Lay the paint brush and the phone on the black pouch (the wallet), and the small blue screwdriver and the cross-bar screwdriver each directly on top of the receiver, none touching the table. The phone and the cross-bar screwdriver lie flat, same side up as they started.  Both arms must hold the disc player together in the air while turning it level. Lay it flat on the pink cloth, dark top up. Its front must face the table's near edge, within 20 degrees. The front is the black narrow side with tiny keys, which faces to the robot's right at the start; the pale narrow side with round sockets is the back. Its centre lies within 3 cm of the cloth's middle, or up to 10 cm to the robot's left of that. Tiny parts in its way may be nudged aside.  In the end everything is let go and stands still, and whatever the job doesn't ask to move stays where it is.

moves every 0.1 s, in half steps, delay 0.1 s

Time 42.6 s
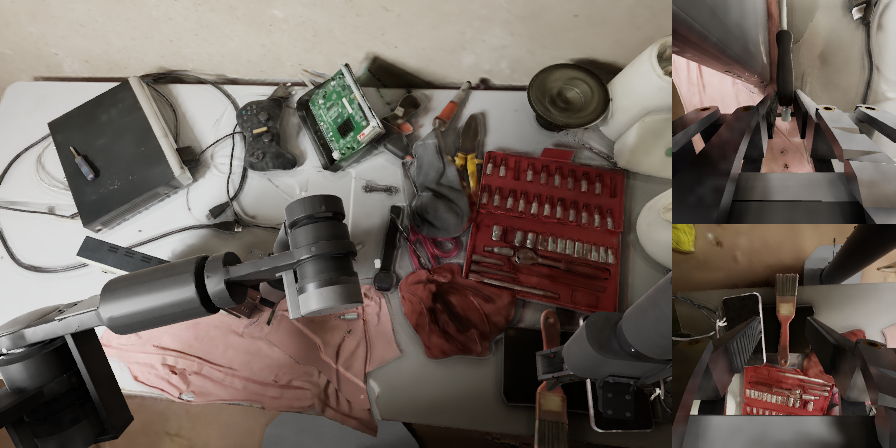C569 R560653250507598480401510512050e627574233 L455675289466594500533512594019e410609262

L507476517
L503488510
L501496506
hold
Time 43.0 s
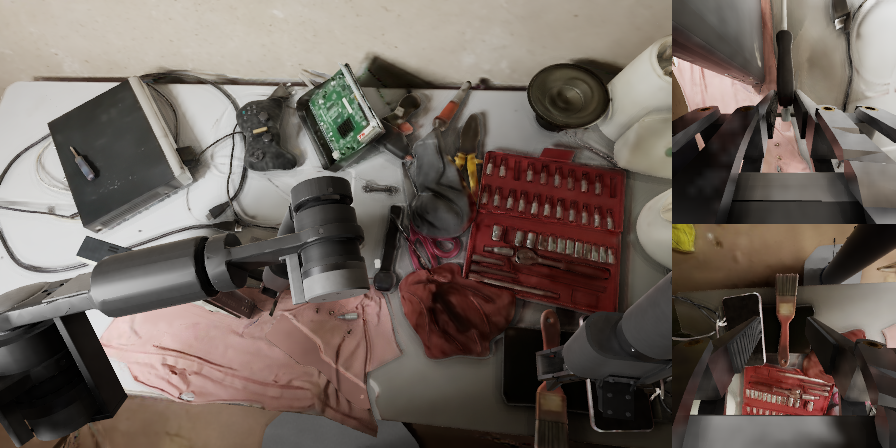C569 R560653250507598480401510512050e627574233 L457671291466594500533512594019e410602266

hold
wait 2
L500478510502502497490
L500460517505502496490
L482442553510504492490e479502509
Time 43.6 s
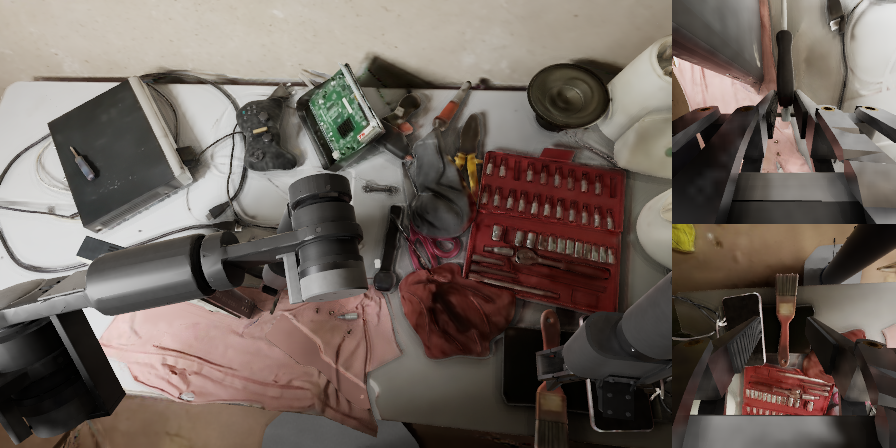C569 R560653250507598480401510512050e627574233 L457668292467594502534510594019e409601267

L466432583512506486490e457502519
L447446590510504485490
L425456599514502488490
L410470596511510491490
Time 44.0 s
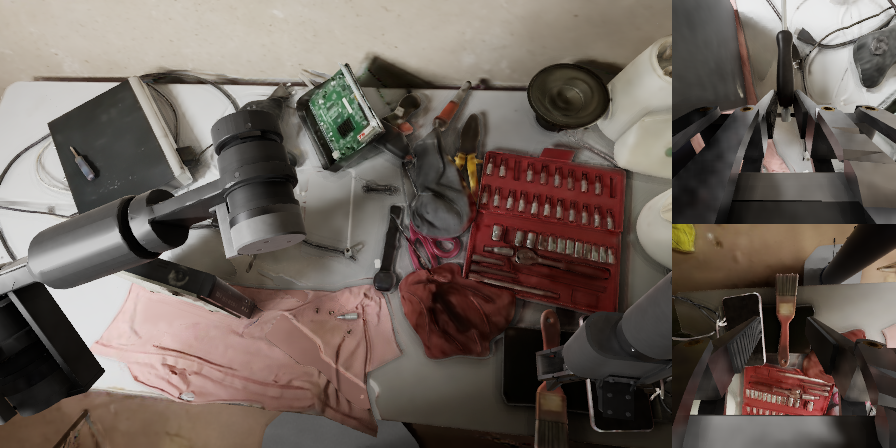C569 R560653250507598480401510512050e627574233 L449656308475596511538499592019e399601271

L401478589509520494490e406512519
L392486583507526497490e405518509
L392498573504530501490
L387504567505532503490
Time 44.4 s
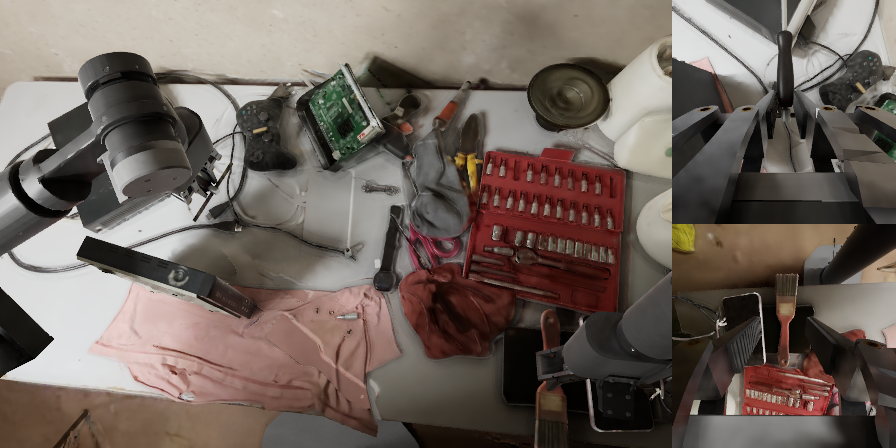C569 R560653250507598480401510512050e627574233 L429652327483596521555492583019e379602275

L380508562504532505490
L376520557501530508490e407520486
L375528552500528510490e417524478
L387550538500516507490
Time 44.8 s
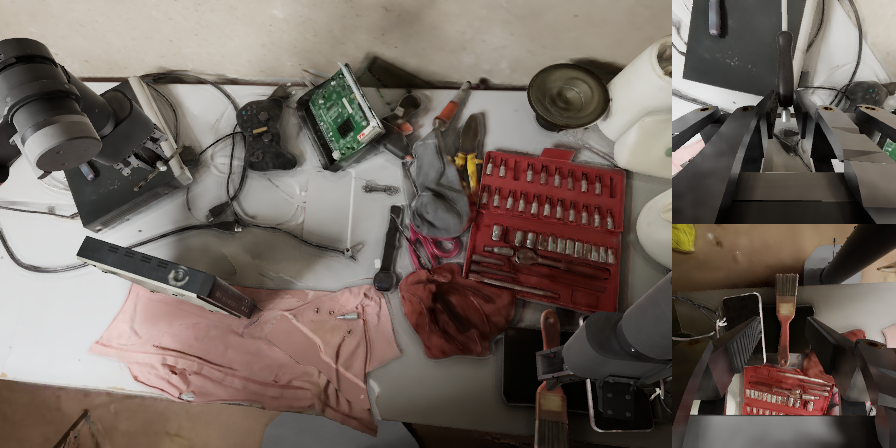C569 R560653250507598480401510512050e627574233 L403655342485595527577494563019e356604274

L387562535501508506490
L427554517
L463540503e485524482
L487526501e501520488
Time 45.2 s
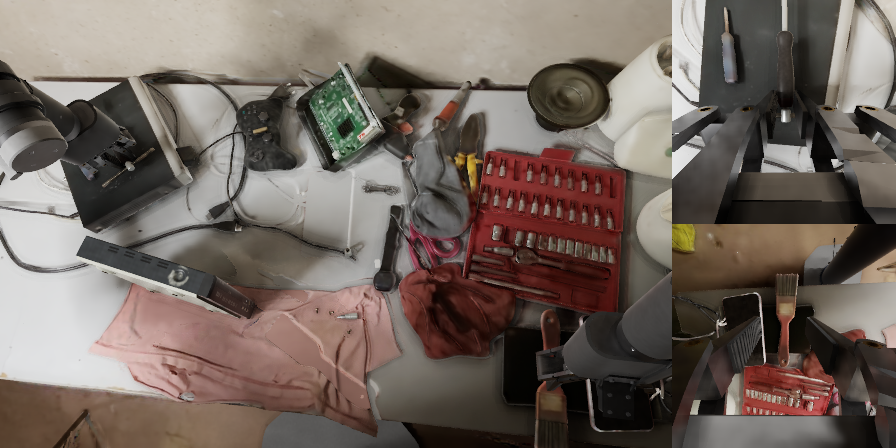C569 R560653250507598480401510512050e627574233 L387665347484594528580496560019e345607270

L498518499
L501508498500500500515
L501502498500500500515
L500500500500500500513
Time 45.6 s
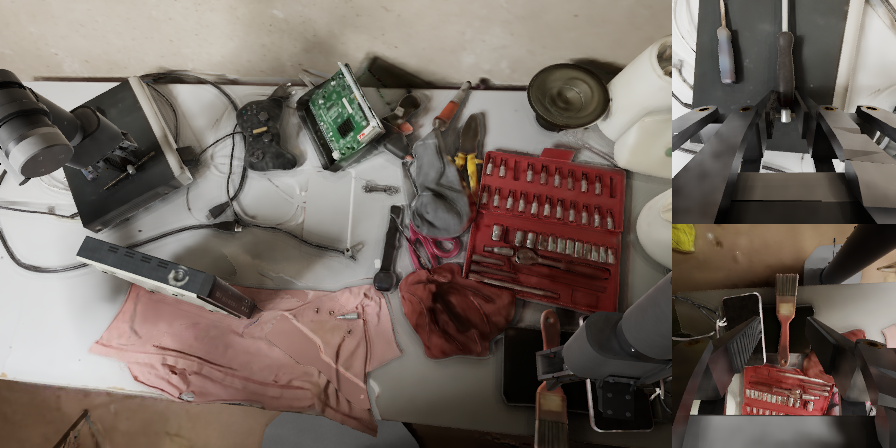C569 R560653250507598480401510512050e627574233 L387668346484595528580496560024e345609269

hold
hold
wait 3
R481496509 L500488503
R463490521 L501474506
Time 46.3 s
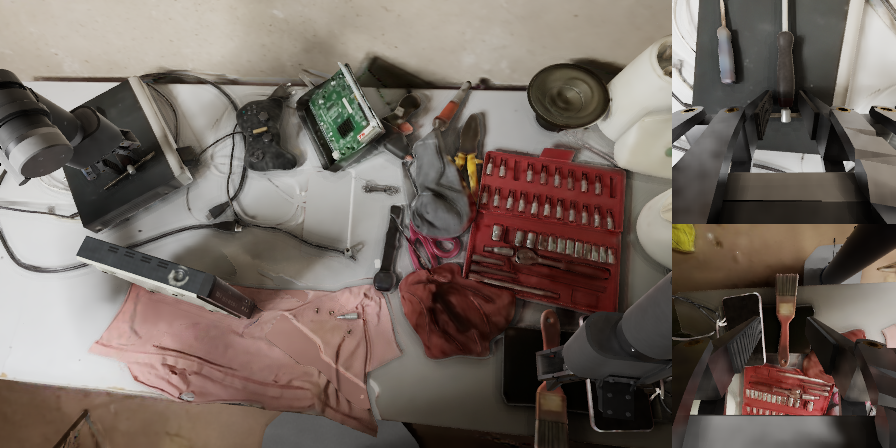C569 R559653250507598480401510513050e625574235 L387667346484595528579496561031e344609269

R424492539510500507500 L500464493496496492500
R392496553517502514500 L499462477494494484500
R382498554518502520500 L496466468490490473500
R378500551518502523500 L494474459485486465500
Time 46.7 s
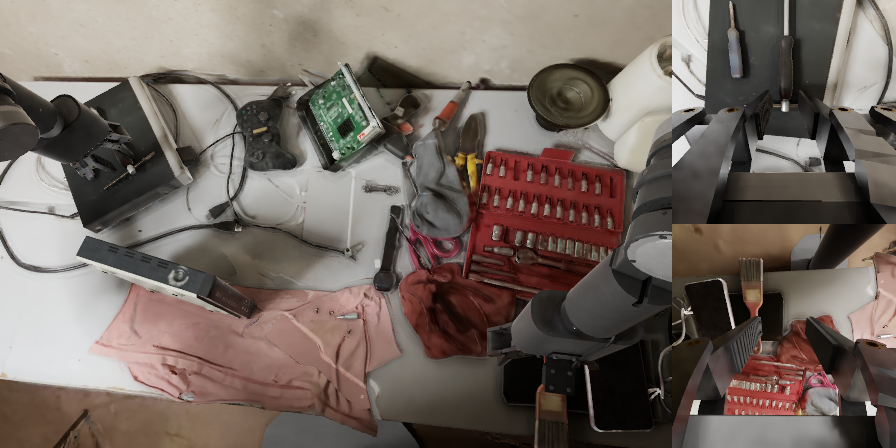C569 R542651259500599488401501515050e617575241 L388660343492597524577491563031e342608269

R379502547519502525515 L491484457483484461535
R380502545518502527515 L491494454481482457535
R381502544518504530511 L489498453478480458524e475536463
R379502540519504533500 L487502452476482458506e483538461
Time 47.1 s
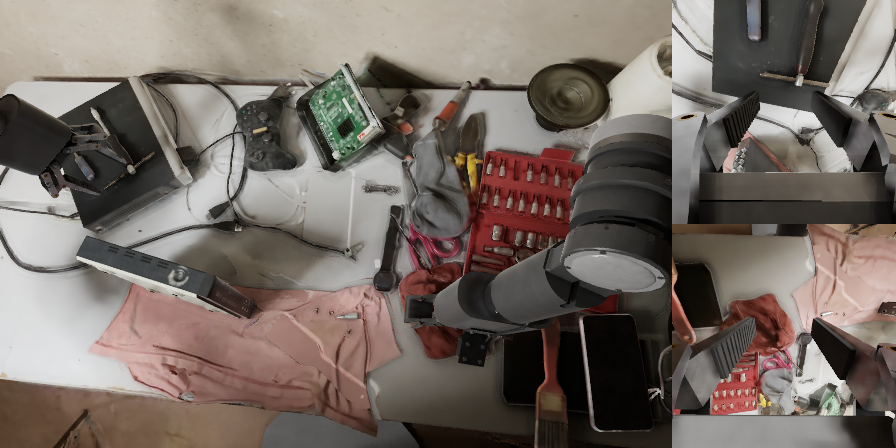C569 R516652270480598503403479516063e610580245 L387657333520597511564479574062e334611263

R382502532520494534500 L493500451474482457500
R383502530523486533500 L490498451474482460500
R392502522531470529500 L489496453473484462500
R399500515539456528500 L489496450470486462500
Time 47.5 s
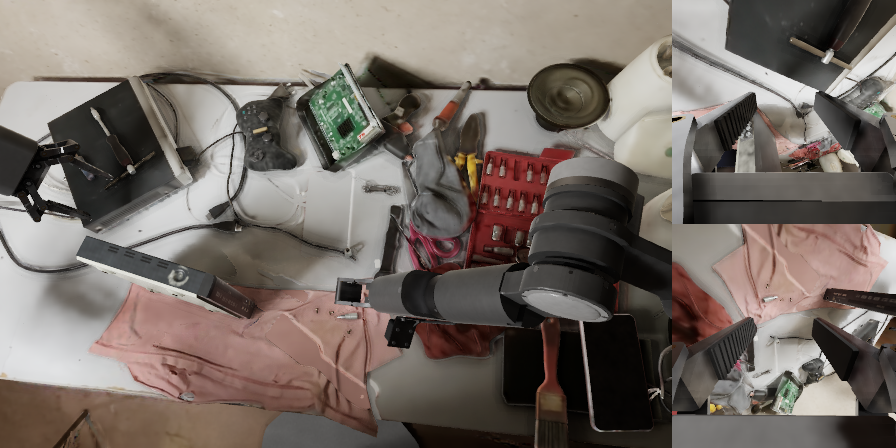C569 R487651280452585519413451497064e607591244 L386656321552585495545477586065e330619254

R415500506544450524500 L490492451469488461500
R426502501549450520500 L490490451469488461500
R437502495555450516500 L492488453468488463500
R446502489558450514500e519514479 L492488453468490463500
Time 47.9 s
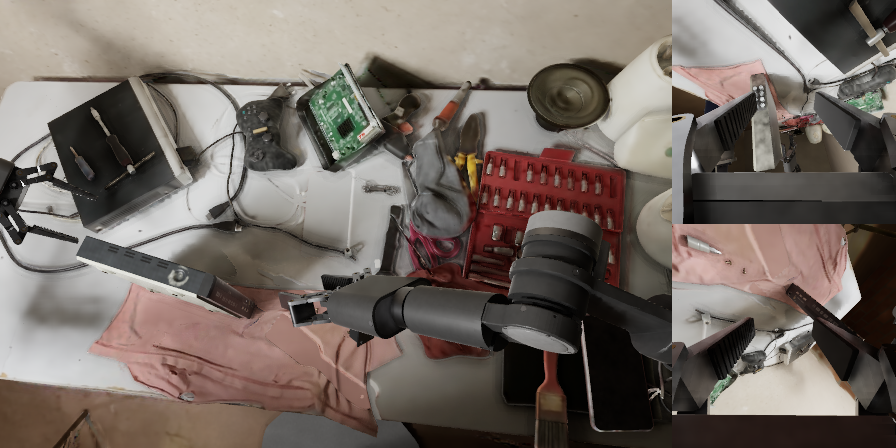C569 R470649282432568525430449450064e607598240 L385654311573566484534486593065e328622250

R457500484563456515500e525500481 L497486456472496463500e511516488
R467502484567458513500 L500486458475500466500e515514493
R472504480565466512500 L507486466480500469500
R484508481566470507500 L508490471484502474500
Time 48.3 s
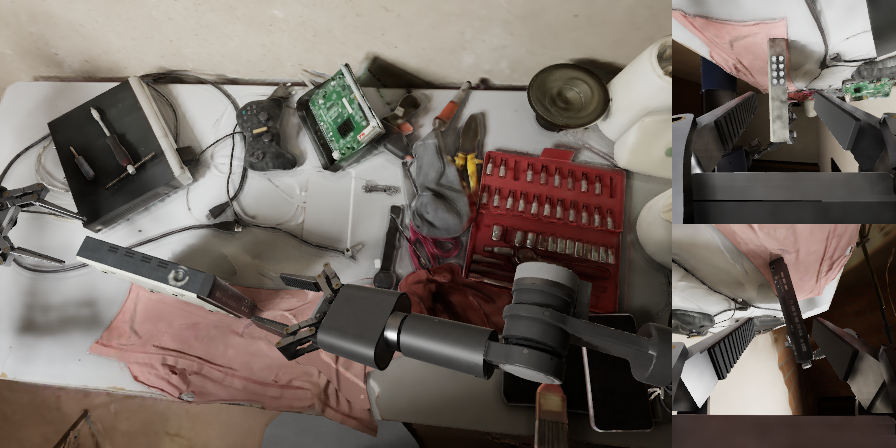C569 R460648279414542530461485409064e611595240 L384650301589538474529498596065e329625247

R479504485540484513500e496526492 L509496484489502480500
R483510493515498513500 L511502495493502485500
R490506498503502510500 L506502499496502492500
R498506499
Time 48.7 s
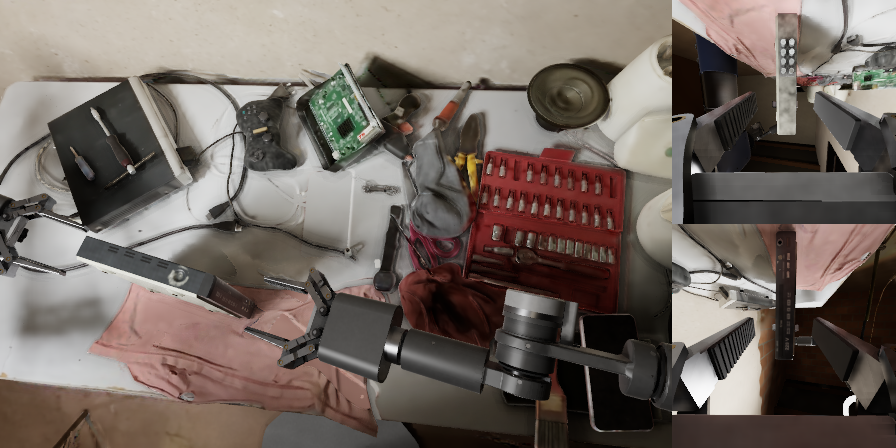C569 R456649276409529530468499405064e610597239 L386650299592526470530501595065e330626247

hold
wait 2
R490504503500498500496 L512502496500500500495
R478506507 L522506493500500500495
R463510511 L536512487
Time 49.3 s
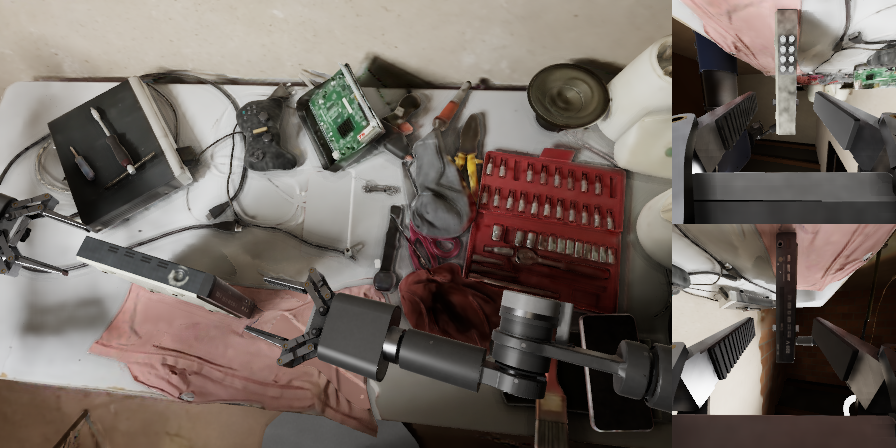C569 R455649278409529530468500405062e609598240 L387650298592526470531500595063e331626247

R452512513 L549514483500498500500
R446512514 L553516481
R446512514e447506524 L551516480
R450512511e449502523 L549514483
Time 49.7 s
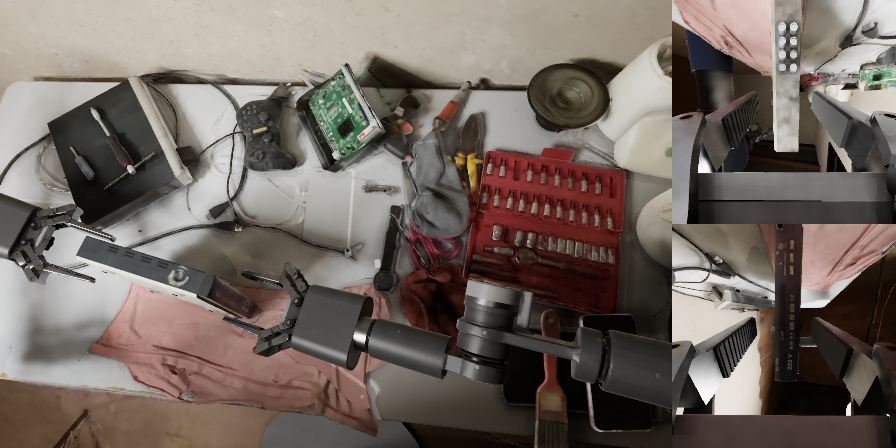C569 R446652281409529530468500405060e600601243 L397652295592526471530500595060e336633242

R451508510 L545514485
R467506506502498501460 L531510487500500500460
R479504502500498500460 L520506492500500500460
R489502502500500500472 L510502497500500500472e516506499
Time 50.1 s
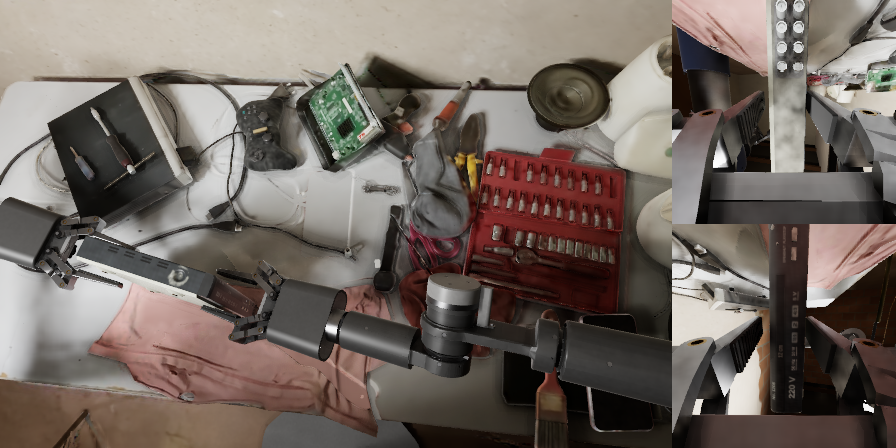C569 R438654283409529530469500405035e592602246 L405655293592526472530499596035e340637239

R500500500 L500500500
R500500500 L500500500
R496502499
R500500500500500500514 L498502499500500500514
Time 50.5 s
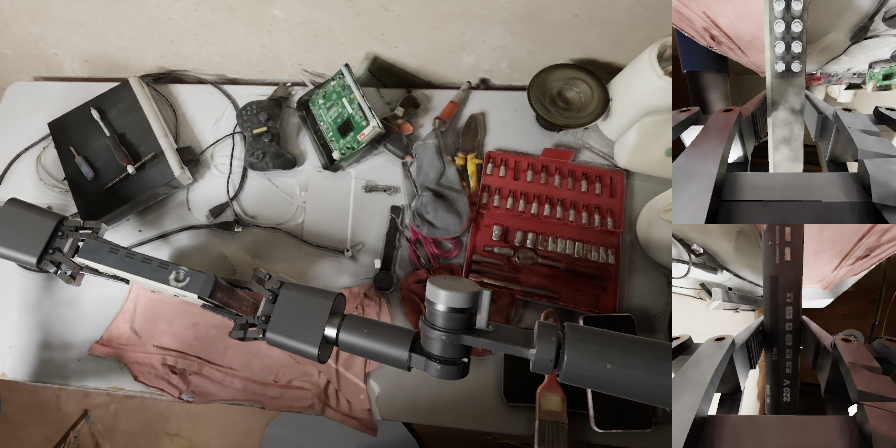C569 R438654282409528530469501405034e592602246 L406655293592526471530499595035e342637239

R503498500 L497500500
R503500500500500500496 L499500502499500502496
R500500500500500500490 L499500502499500502490
R500500500500500500492 L500500500500500500492
